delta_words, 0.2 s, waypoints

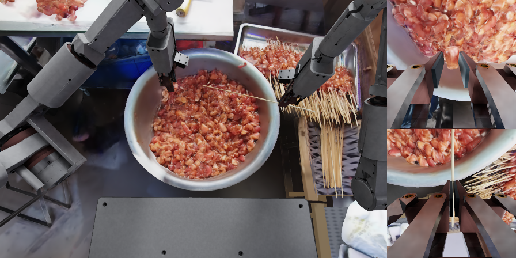R 243 499 262, 2 100 1, 28 -2 96, 2. L -73 501 328, 1 100 0, -16 1 -99, 23. Camera 953, -2 94 35, 100 2 0

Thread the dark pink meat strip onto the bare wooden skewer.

R left 28 down 1 away 20 ccw 6 close 2 L right 11 up 1 near 2 tipaway 0 close 6
